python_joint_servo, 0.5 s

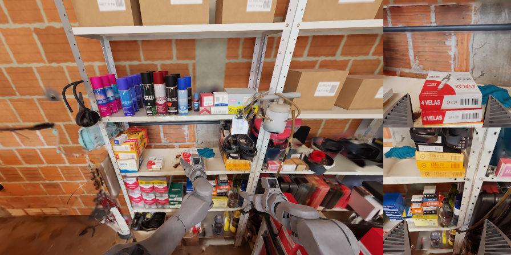R joints -96 -1 5 -136 2 -60 2, 360 -275 66, 77 -4 -64, -4 -100 1, 119. L joints 55 -4 39 -67 -17 1 46, 579 32 112, 96 16 -24, 16 -99 -1, 119. Base. Camera -106 24 676, 89 0 -46, -1 -100 -2
right.servo_j([-1.677, -0.021, 0.095, -2.380, 0.027, -1.050, 0.037])
right.gripper.move(0.119)
left.servo_j([0.960, -0.065, 0.678, -1.165, -0.288, 0.016, 0.803])
left.gripper.move(0.119)
base.move(0.000, 0.000, 0.000)

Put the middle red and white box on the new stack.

left.servo_j([0.918, -0.082, 0.668, -1.099, -0.298, -0.006, 0.785])
left.gripper.move(0.110)
